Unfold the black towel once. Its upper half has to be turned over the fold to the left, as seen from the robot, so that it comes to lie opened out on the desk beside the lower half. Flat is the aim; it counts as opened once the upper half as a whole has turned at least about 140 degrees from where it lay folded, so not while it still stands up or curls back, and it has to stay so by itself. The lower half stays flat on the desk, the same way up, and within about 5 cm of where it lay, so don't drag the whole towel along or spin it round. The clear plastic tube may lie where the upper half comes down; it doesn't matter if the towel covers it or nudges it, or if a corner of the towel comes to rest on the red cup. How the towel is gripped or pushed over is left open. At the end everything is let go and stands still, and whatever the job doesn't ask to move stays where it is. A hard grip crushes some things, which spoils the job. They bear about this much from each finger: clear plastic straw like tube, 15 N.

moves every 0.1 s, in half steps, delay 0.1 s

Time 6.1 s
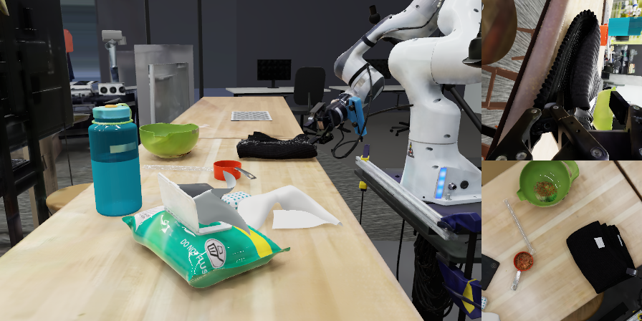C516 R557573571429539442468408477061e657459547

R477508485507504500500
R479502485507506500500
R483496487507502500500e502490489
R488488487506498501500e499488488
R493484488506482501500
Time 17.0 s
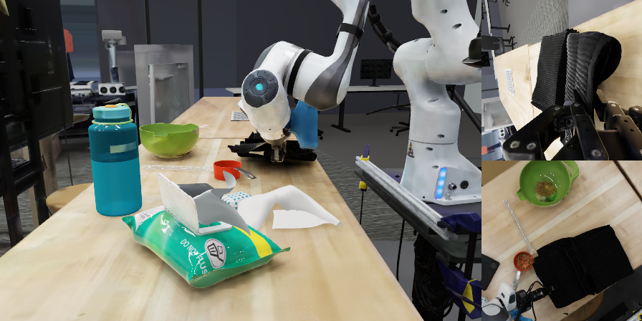C516 R531568510523550584492587451022e585440481

R511506502
R507504500
R503504498
hold
hold
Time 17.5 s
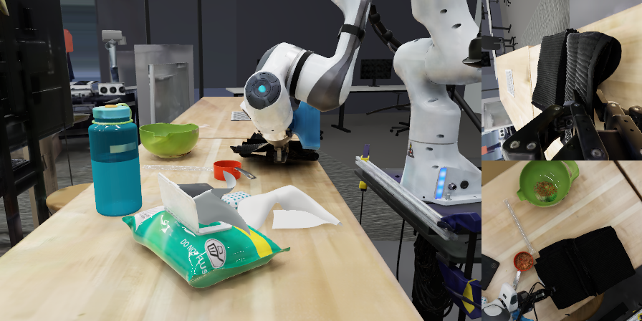C516 R532569511524549584493587451022e586440481

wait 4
R499502498500500500527
R500500500500500500527
R500500500500500500526
R500500500500500500517
R500500500500500500507
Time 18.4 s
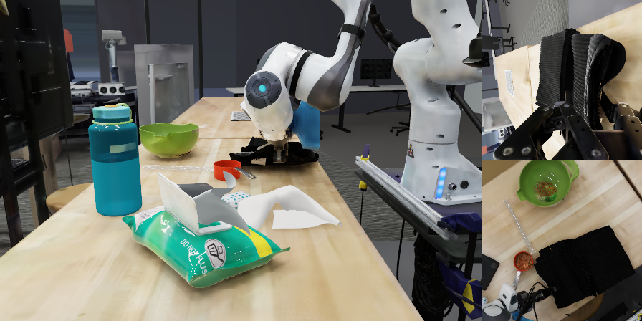C516 R532569510523550584493587451045e586440481

hold
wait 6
R497490485
R492480471
R488458457
R486440443
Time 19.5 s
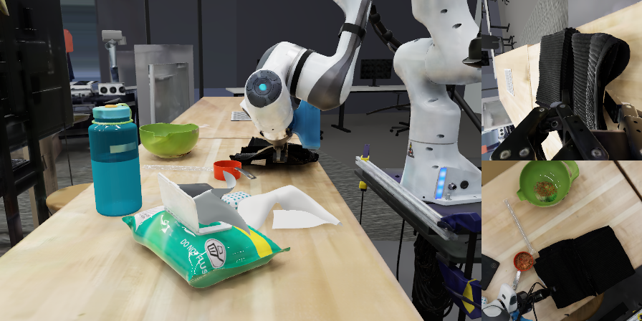C516 R531568509522550584492586450049e587439481

R490412445
R492396451501504494500
R497384465500504493500
R500378476499504491500
R504412482497502492500
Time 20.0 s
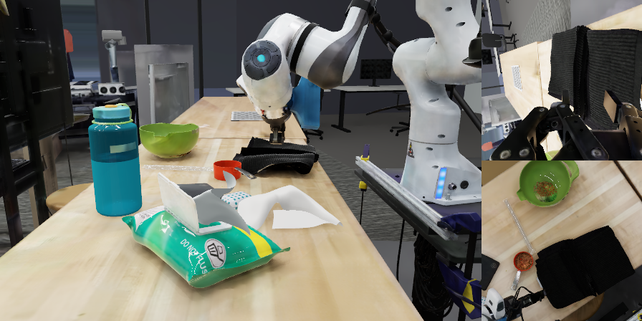C516 R528553502521549584491587451049e593437482

R508448487497502492500
R511476487499502491500
R512492489500504490500
R512498489501504492500
R512498489501502492500
